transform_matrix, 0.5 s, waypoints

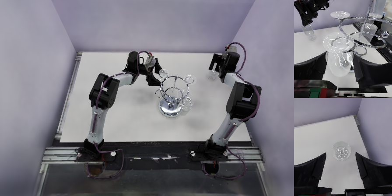R 523 -430 152, 88 -21 -43, -23 -97 0, 86. L 382 -58 189, -32 -95 0, -95 32 1, 67. Camera -203 58 957, 51 -3 -86, -1 -100 3
right matrix: 0.417 -0.230 0.879 0.523 -0.097 -0.973 -0.208 -0.430 0.904 0.002 -0.428 0.152; gripper: 0.086
left matrix: 0.009 -0.949 -0.315 0.382 -0.008 0.315 -0.949 -0.058 1.000 0.011 -0.005 0.189; gripper: 0.067

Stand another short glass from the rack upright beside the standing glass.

right matrix: 0.416 -0.229 0.880 0.523 -0.098 -0.973 -0.207 -0.430 0.904 0.000 -0.427 0.152
left matrix: 0.000 -0.965 -0.261 0.408 0.001 0.261 -0.965 -0.037 1.000 -0.001 0.001 0.209; gripper: 0.054
